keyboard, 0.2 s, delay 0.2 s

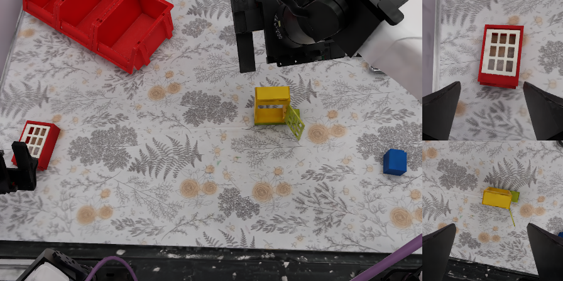R 65 466 325, -14 83 54, 98 6 16, 90. L -446 629 230, -6 55 83, 99 16 -4, 83. Camera 705, -8 92 37, 100 8 0

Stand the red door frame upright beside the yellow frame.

L> x1
